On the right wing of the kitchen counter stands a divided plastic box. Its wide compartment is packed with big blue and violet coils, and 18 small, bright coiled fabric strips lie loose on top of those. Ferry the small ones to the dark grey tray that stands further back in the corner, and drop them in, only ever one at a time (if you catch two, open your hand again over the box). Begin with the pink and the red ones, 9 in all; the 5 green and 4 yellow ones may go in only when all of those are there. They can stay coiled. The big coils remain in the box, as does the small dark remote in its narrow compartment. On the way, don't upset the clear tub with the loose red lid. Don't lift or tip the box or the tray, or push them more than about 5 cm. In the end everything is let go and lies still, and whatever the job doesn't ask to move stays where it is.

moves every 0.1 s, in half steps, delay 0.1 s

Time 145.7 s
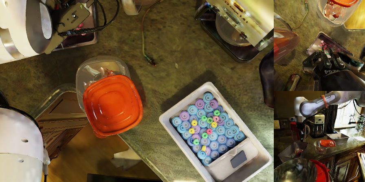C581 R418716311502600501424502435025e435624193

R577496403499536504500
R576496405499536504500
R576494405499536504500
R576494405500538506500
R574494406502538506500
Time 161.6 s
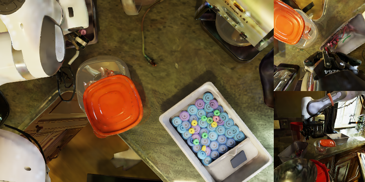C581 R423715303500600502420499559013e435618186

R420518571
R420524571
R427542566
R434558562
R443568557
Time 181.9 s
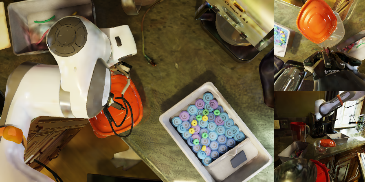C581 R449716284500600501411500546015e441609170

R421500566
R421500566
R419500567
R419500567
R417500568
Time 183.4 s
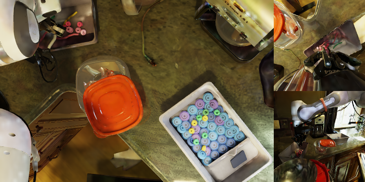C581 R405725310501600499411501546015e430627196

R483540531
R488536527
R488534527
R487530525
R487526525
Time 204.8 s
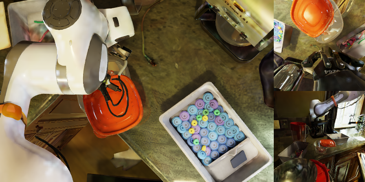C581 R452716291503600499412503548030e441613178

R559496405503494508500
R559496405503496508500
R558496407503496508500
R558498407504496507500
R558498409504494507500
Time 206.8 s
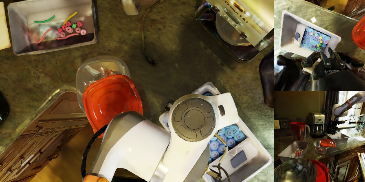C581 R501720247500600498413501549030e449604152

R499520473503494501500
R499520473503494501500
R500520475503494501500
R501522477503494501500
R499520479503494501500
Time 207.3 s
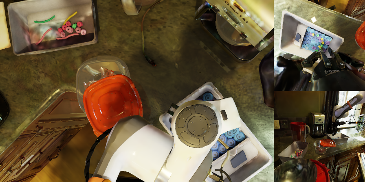C581 R503723245500600499413501549030e449604152

R498516482503494501500
R497512484503494501500
R496510487
R496510487
R496510487
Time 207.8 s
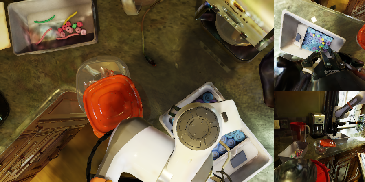C581 R503724244500600499412501548030e449604152

R494508487
R493502492
R492498496
R491494499
R492492501
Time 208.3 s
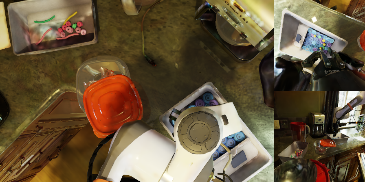C581 R503726242500600499411501546030e449604152

R494494500
R497496499
hold
hold
hold
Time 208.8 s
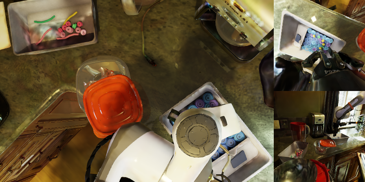C581 R503725242500600500411500546030e449604151

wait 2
R503532501
R503562501
R505578503
R508590504
R508590506
R508572506
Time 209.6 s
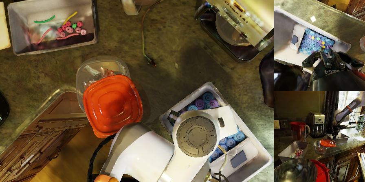C581 R502733242499600501411499546030e450605154

R506556504
R506534506
R504518507
R504510507
R504506507
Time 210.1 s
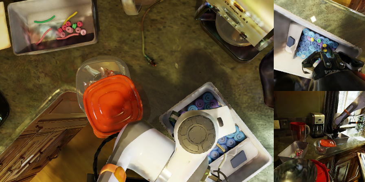C581 R502742241499600500411499546030e451606160

R504506507
R504506507
R504506507
R502506506
R502512506
R502516506
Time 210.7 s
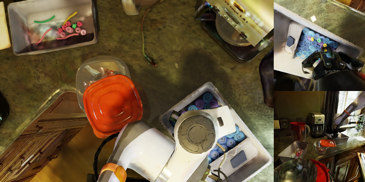C581 R502743242500600500411500546030e451607161

R501514504
R501510504
R501510504499500498470
R501510504497500499470
R499510503497500499473
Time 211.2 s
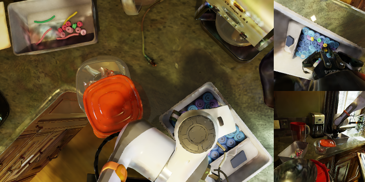C581 R503744242500600501411500546022e452607162

R498510501498500501482
R499510498498500501487
R499510498498500501487
R499510498498500501487
R499510498
R499510498
R499510498
R499510498
R499474498
R499440498
R501406504
R501374508
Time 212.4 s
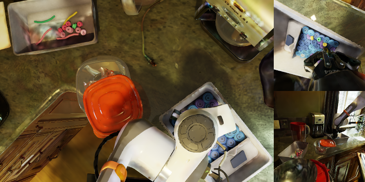C581 R503742243500600501411499546013e451607161

R502358518
R500354525
R499390515
R497428503495504497490
R497460491495504497490
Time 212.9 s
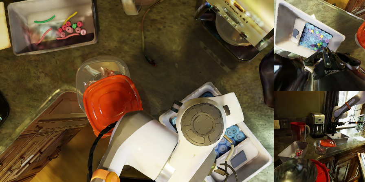C581 R504723249499600503410498545013e450605155

R497476484493504498490
R498478482493504498490
R499478484495504497490
R498478488
R497480492
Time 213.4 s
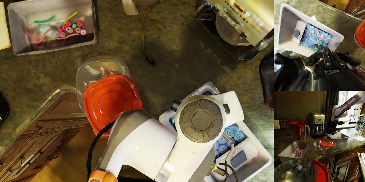C581 R504722248500600500411500545013e449605154

R496486495
R497492497
hold
R499504498
R499506498
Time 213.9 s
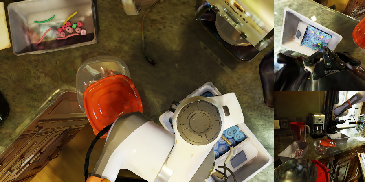C581 R503719248500600500411500546013e449604152

R499506498
R499506498
R500506500
R500504500
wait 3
R480492522
R458482539
R451478544
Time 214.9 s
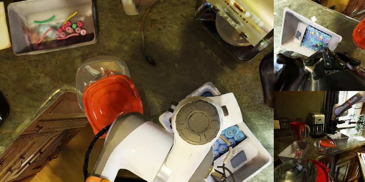C581 R502719248500600500411500546013e449604152

R442478553
R439482556
R435484559
R431490565
R430494568
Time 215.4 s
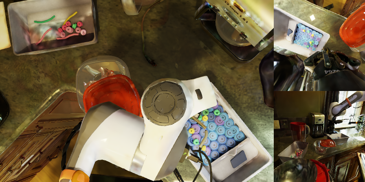C581 R489716257501600501411500545013e447604153

R430498570
R431500571
R431500571497504503490
R429500572497504503490
R428500575496504506490
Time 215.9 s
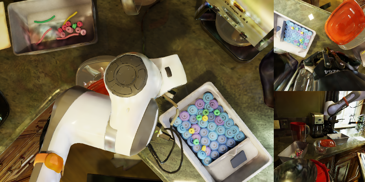C581 R475716268502600502411501545013e445605159

R428500575496502506490
R426500575497502505490
R426502575497504505490
R423502574497504505490
R423502574496504506490
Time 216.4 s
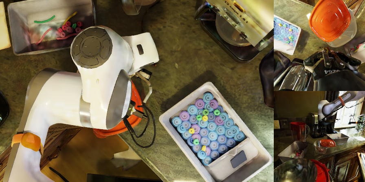C581 R461716280502600502411501545013e443608167

R424500576496504506490
R425500578496504506490
R423502578496502506490
R422502577497502505490
R422502577497502505490
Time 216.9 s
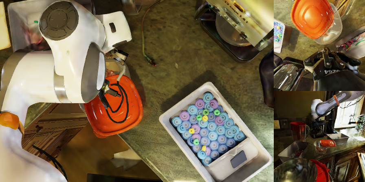C581 R447716291502600501411501545013e441612176

R422502577495504504490
R422502577495504504490
R423504578495504504490
R425504580
R425510580
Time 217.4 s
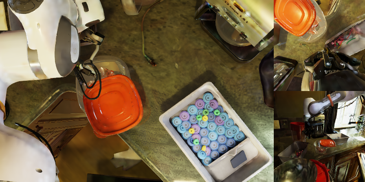C581 R432716303501600501411501546013e437618186

R425516580
R427522579
R434542573
R442558568
R453566560
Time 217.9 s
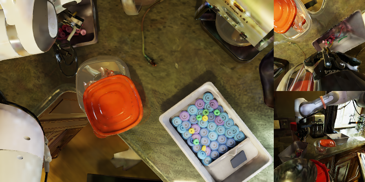C581 R418719314500600501411500546013e433627196

R467552547
R480548536
R490542527
R494540521
R494536519
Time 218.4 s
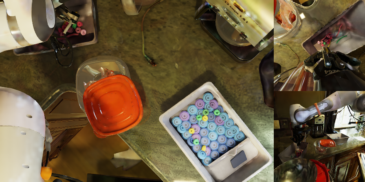C581 R413729319500600499411501546013e431635203

R494532519
R492528522
R494526521
R495520523
R494520521504500501523
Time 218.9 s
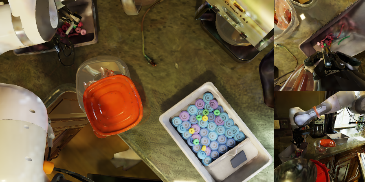C581 R413734319501600498411502546013e430637205

R494520521504500501523
R496520520504500501522
R496516518504500501514
R497512518504500501505
R497508518
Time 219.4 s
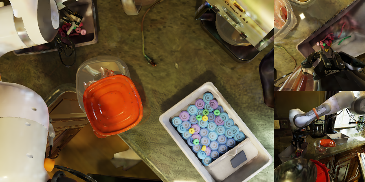C581 R412737320501600498411501546036e430638206

R497506516
R499506515
R499506515
R498506513
R499504511
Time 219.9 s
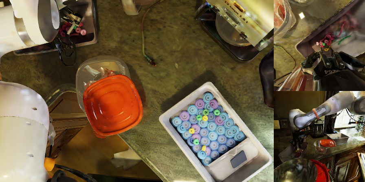C581 R412737320500600499411501546036e430639206

R501502508
R499500504
hold
hold
hold
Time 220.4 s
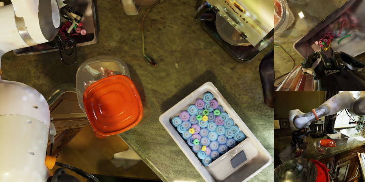C581 R412738322500600500411500546036e430640206

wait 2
R504466494498500501492
R508432491498500501492
R525396473498500501494
R541372453
R559388430
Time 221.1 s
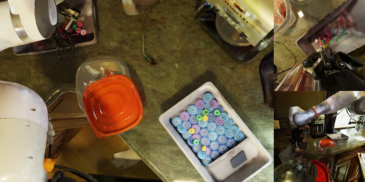C581 R413730323500600502411499546028e430638205

R570418411494496500500
R574448399494494500500
R575476391492492501500
R577490388494492500500
R575496391496492501500
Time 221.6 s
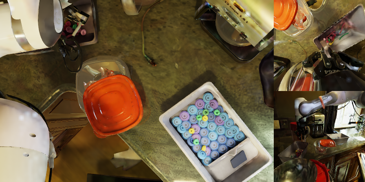C581 R425717314501600501412500547028e435626196

R574498393499492503500
R574496393499492503500
R572496394501492502500
R572494394501494504500
R570496394501494504500
